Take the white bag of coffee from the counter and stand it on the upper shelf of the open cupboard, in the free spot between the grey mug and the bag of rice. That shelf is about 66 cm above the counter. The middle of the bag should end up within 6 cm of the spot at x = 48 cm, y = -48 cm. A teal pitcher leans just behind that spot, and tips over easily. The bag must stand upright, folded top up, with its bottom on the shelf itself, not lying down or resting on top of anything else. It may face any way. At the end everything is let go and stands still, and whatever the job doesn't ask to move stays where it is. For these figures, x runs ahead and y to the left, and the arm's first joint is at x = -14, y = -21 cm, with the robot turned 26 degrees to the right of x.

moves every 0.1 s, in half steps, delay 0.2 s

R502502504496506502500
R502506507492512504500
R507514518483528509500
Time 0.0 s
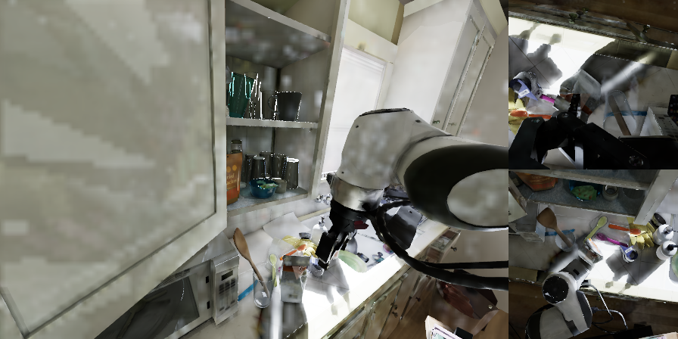C516 R549582326498599512422506437087e655502260

R509522527473542515500
R514530538463558522500
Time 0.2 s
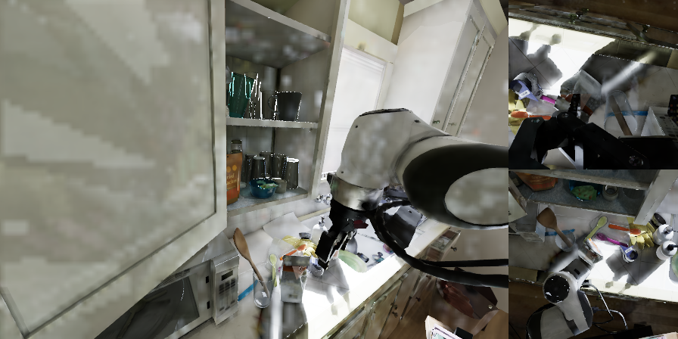C516 R549582327497599510420504440087e655502261

R516538548455568526500
R515542552451576528495
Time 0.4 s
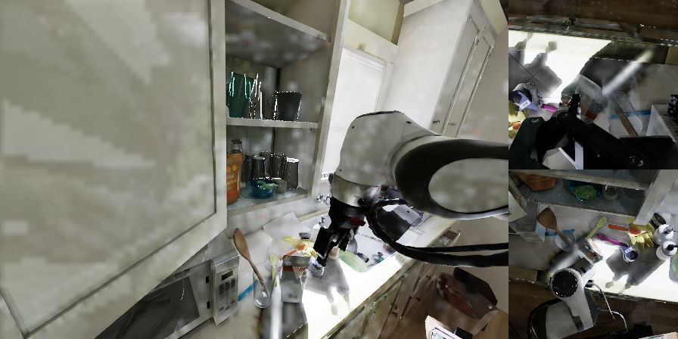C516 R551584330492600500411493454087e654501262

R514542554451580528495
R513542553451582528494
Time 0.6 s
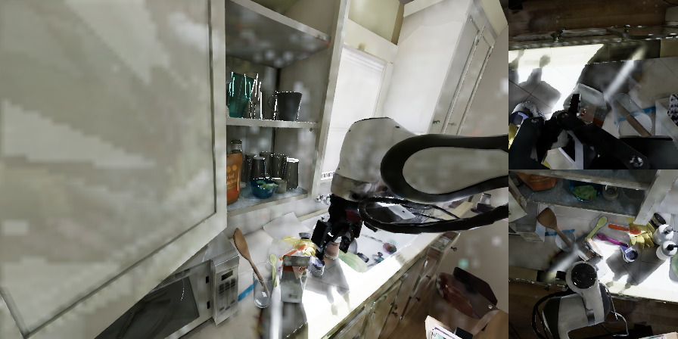C516 R552586333487599491407485468086e653501263

R511542551451582528500
R513540553451582528500
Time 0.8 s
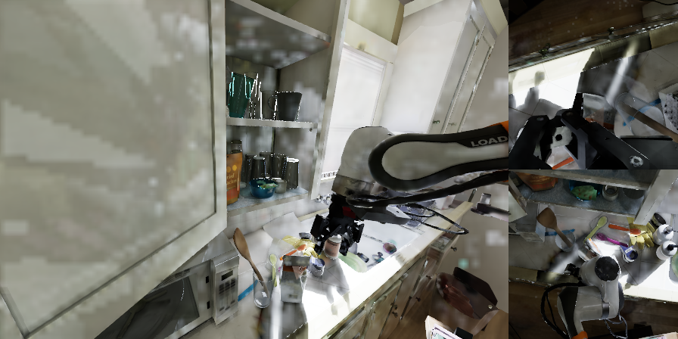C516 R554590339475595481404473495081e651500266

R514540554451582528500
R514540554449582527500
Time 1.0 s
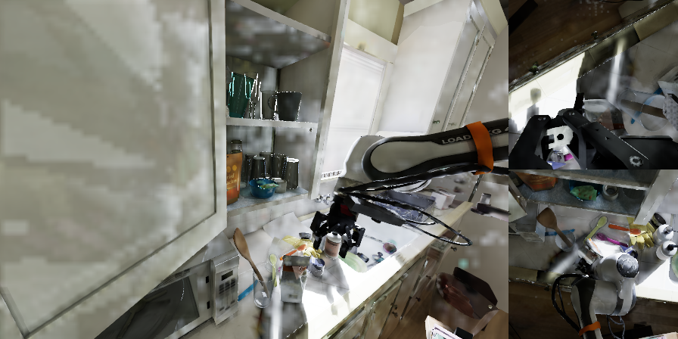C516 R555592342466591476406468512080e651499268

R516540555449584527500
R516540555449584527495
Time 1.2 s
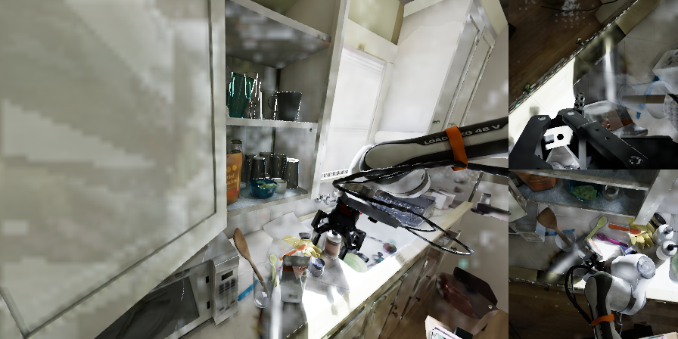C516 R556595346455585473413465534080e650499270

R517540556448584525495
R517538556448582525494
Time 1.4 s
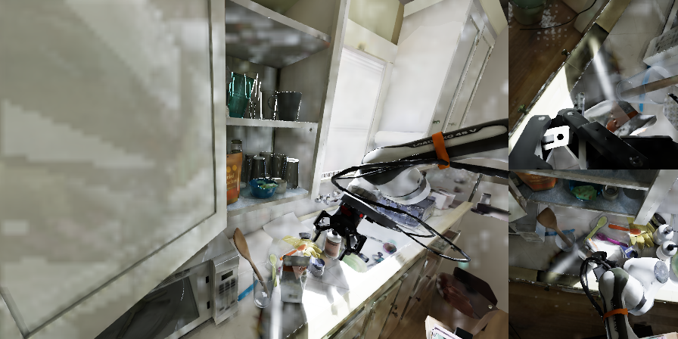C516 R557598350443578473425464556079e649498272

R519538557447582527500
R518538559447582527500
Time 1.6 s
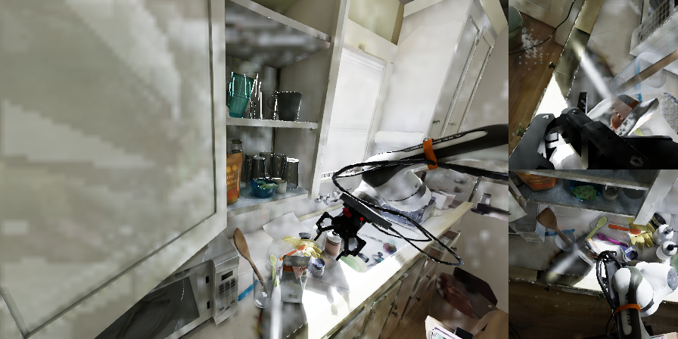C516 R558600354432570476440468574075e648498275

R521540559448582525500
R521536554450574522500
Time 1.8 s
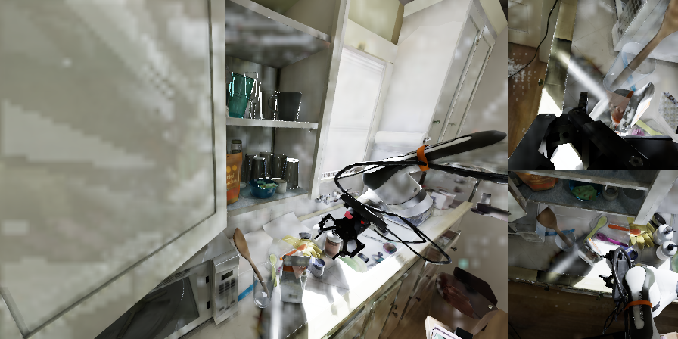C516 R560604359421559484464477590073e647497278

R521532549455566519500
R516524538465552513500
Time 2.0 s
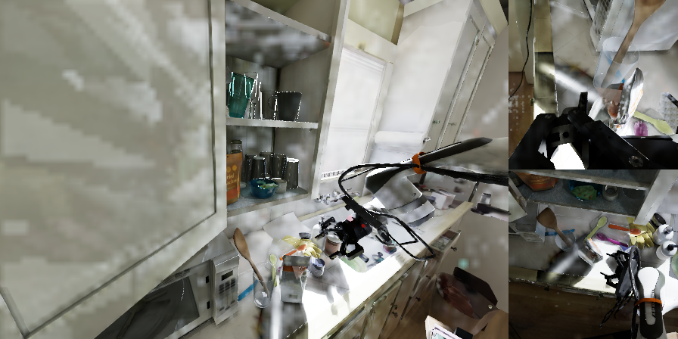C516 R561606362416554490478484596073e647497280

R511516529474540511500
R508508516482524507500
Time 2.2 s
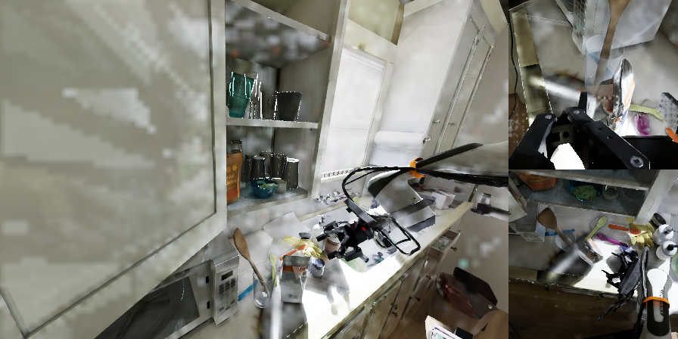C516 R562608366413549497492493599073e646497282

R506502509489516504500
R505500506493510502500
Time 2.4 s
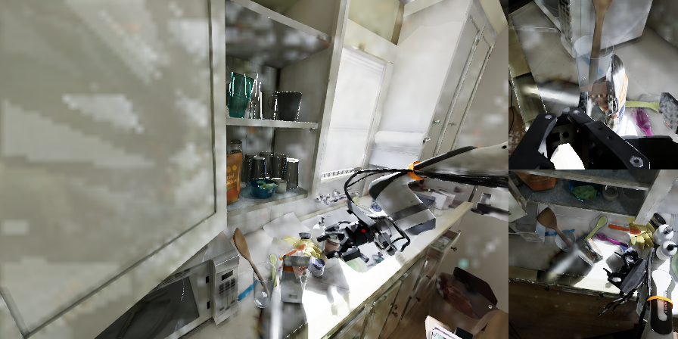C516 R562609367412548501499497600073e645497283

R505498504494508501500
R503498502494506501500
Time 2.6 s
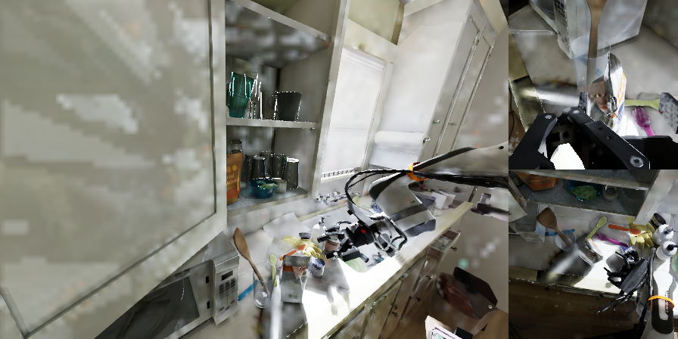C516 R562609367412547501500498600073e645497284

R503498502494506501500
R503498502497506500500
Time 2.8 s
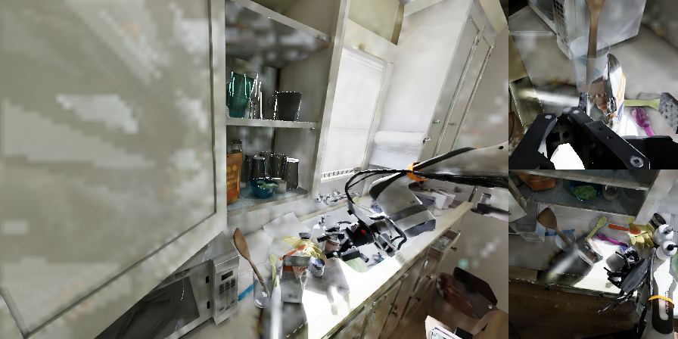C516 R562609367412547501501499600073e645497284

hold
hold
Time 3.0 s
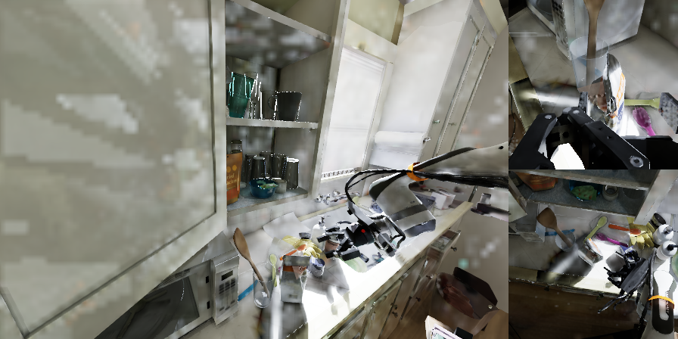C516 R563610368412547502503500600073e645497284

R500496497
R500496497
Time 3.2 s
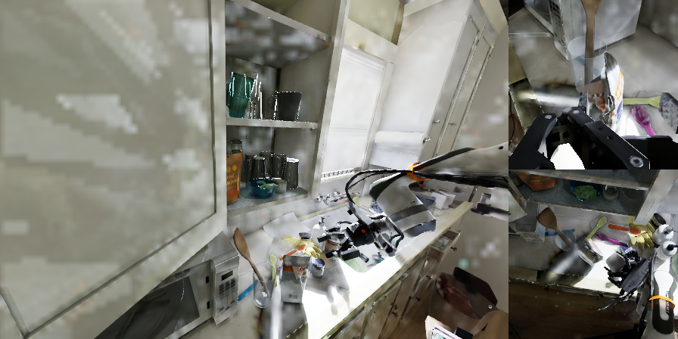C516 R563610368412547503503500600073e645497284

R500494497
R500496497
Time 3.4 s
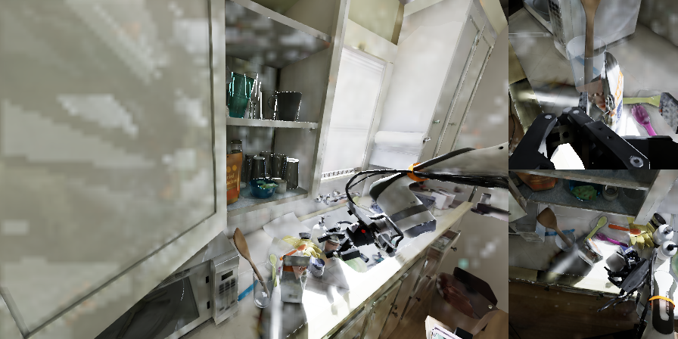C516 R563610368412547503504500600073e645497284

R500496497
hold
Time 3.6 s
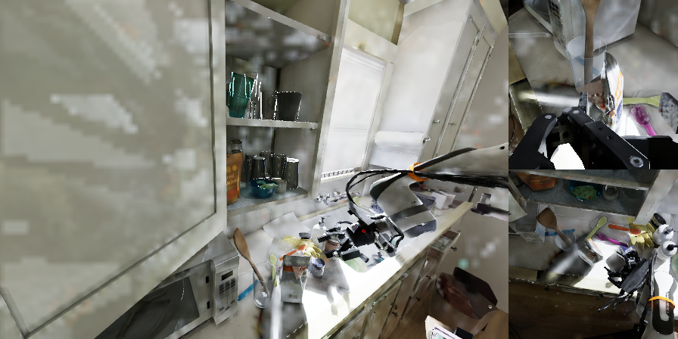C516 R563609368412547503504500600073e645497283

hold
hold
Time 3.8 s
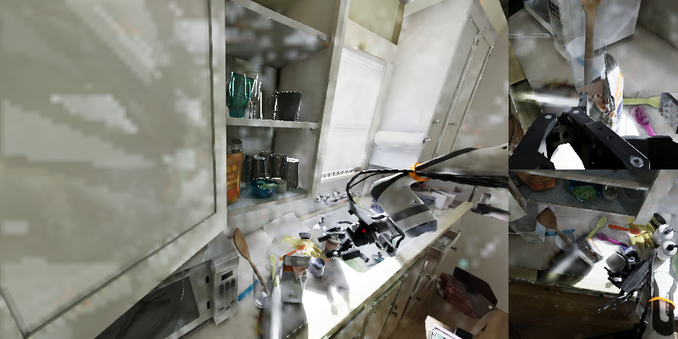C516 R563609368412547503504500600073e646497283

hold
hold
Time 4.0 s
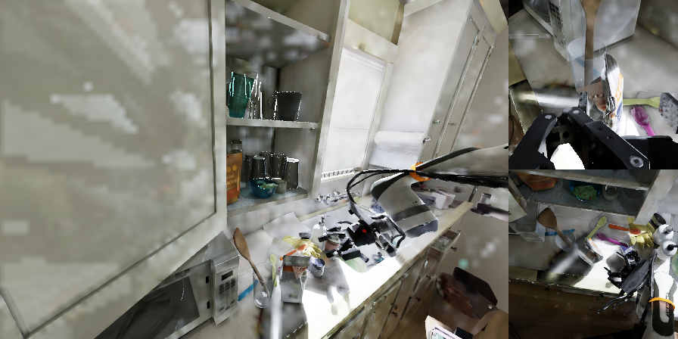C516 R563609368412547503504500600073e646497283

R487510500500500500493
R477516500500500500493
R451534498500502500488
R430552499501502498494
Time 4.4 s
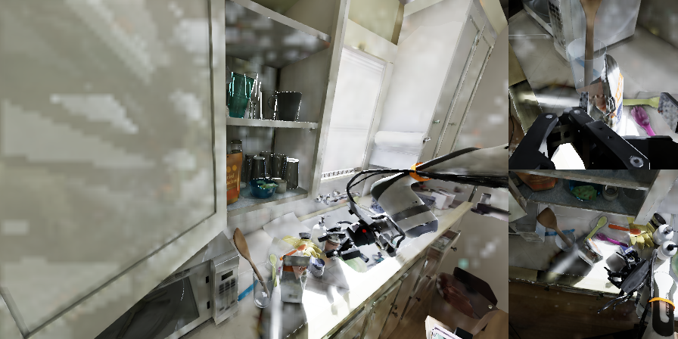C516 R562609367411546504505501600066e645497283

R419566501502500497490
R414576507504496495500
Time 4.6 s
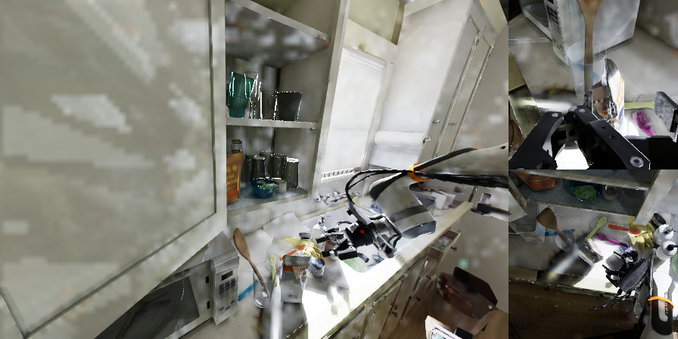C516 R557611366411545505507502600060e643497285

R425570516504496495492
R436562521504496495500
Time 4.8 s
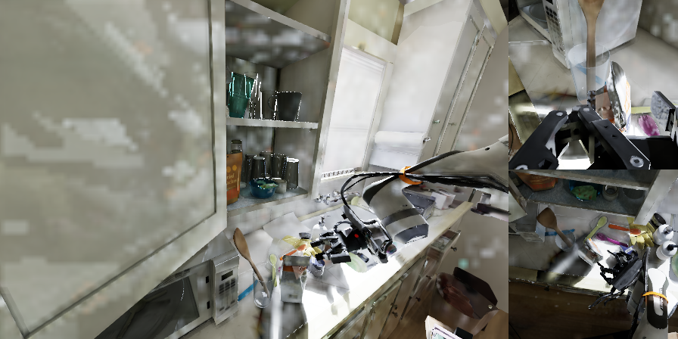C516 R552614365411545505507502600055e640497288

R453548522505496496494
R466536522505496496500
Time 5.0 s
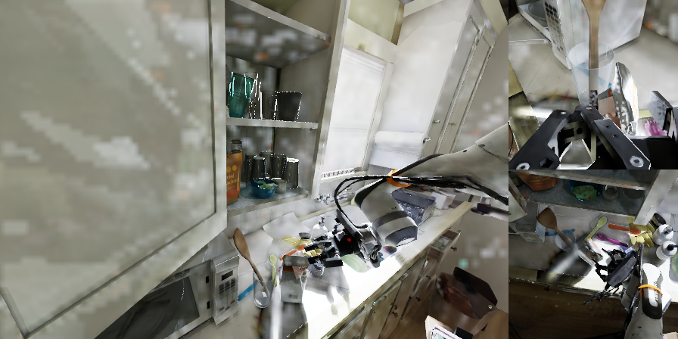C516 R548618365411546505506503600051e635497292

R478524519506498499500
R485516516506498499500
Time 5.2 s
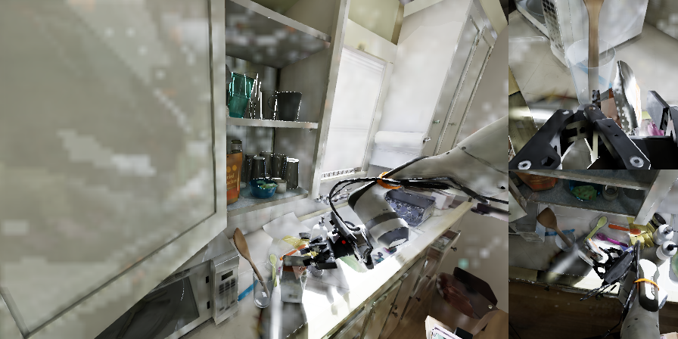C516 R545620366412547504506503600049e631497296

R489510511506498499500
R490508510506496499500
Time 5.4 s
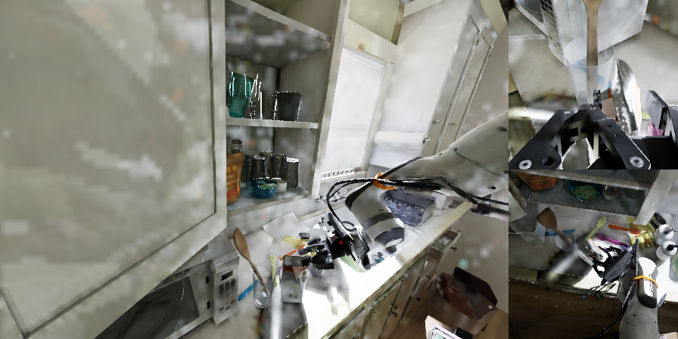C516 R545621366412547504506503600049e631497296

R490508510506496499500
R490510510506496499500
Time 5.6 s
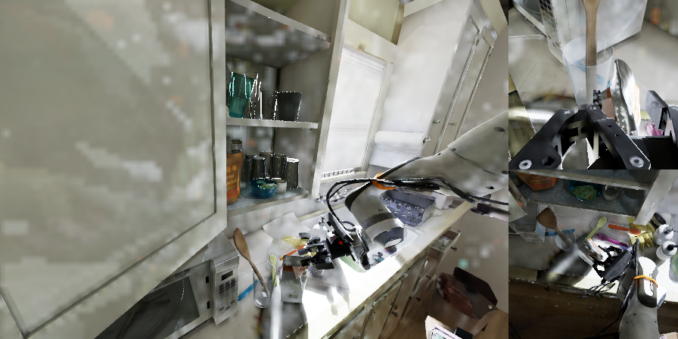C516 R545621367412547505506503600049e630498296

R491510508
R494510505
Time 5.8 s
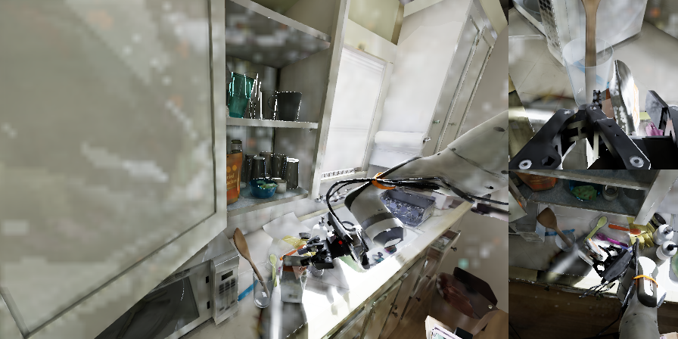C516 R544621367412547504506501600049e630498297

R496506502
hold
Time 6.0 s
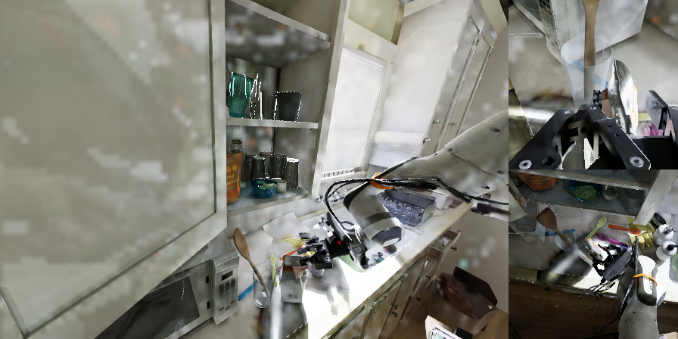C516 R544622368412548504505500600049e629498298

hold
R500496500
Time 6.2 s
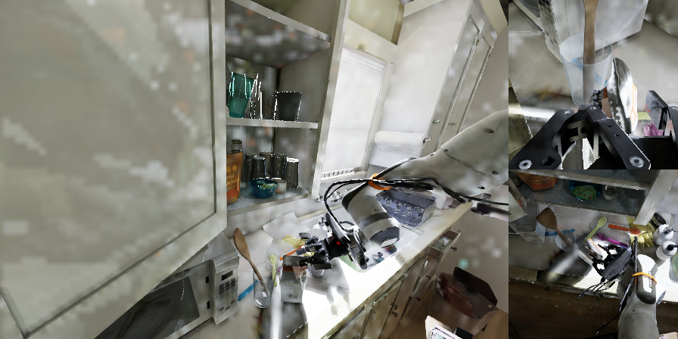C516 R544623368412548504505500600049e628498298

R501494498
R500494497
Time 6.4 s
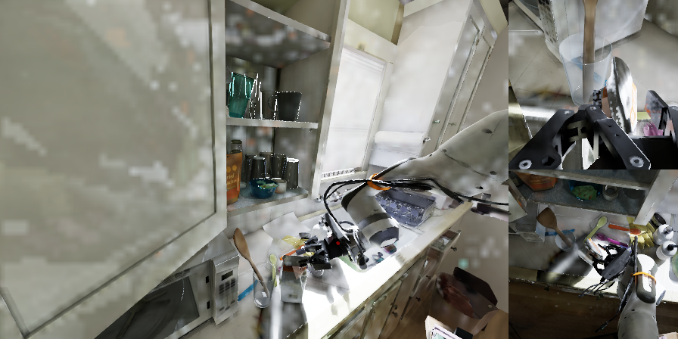C516 R543623368412548504505500600049e628498299

R501496498
R501496498
R501496498
hold
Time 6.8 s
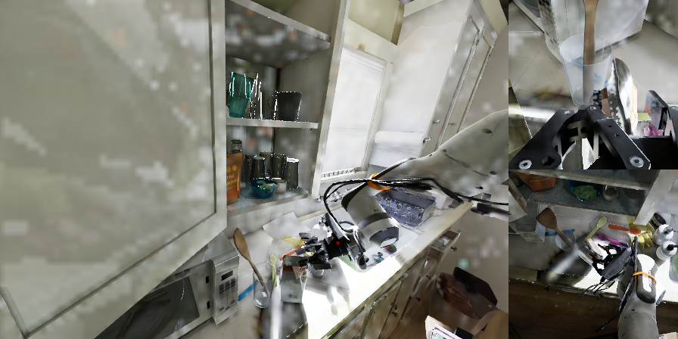C516 R543623368412548504505500600049e628498299

hold
R503498500500502500460
R503498500500502500460
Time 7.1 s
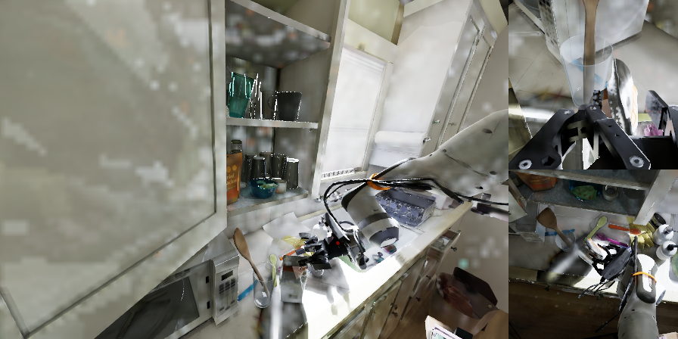C516 R543622368412547504504500600049e628498299

R503498500500500500460
R504498498500500500462
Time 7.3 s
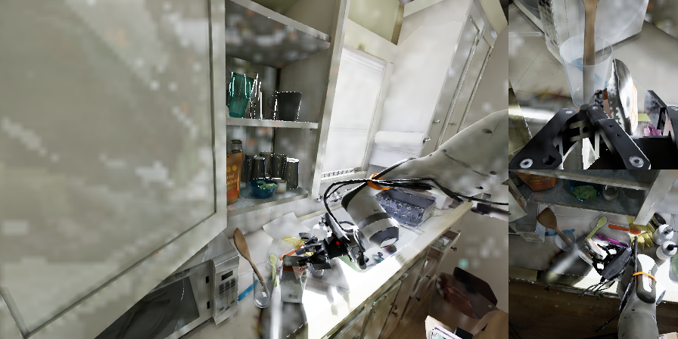C516 R543622368412547504505500600037e628498299

R504498498500500500472
R504498498500500500479
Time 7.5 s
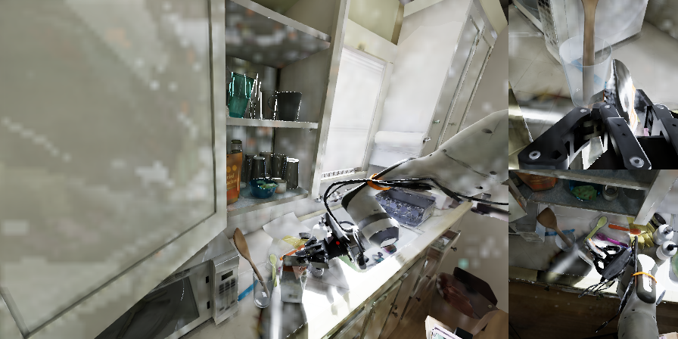C516 R543622368412547504505500600020e628498298

R504498498500500500480
R503498500500500500481
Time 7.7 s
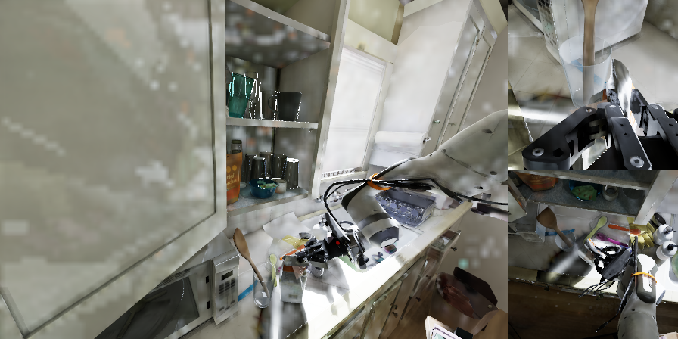C516 R543622368412547504505500600019e628498298

R503498500500500500481
hold
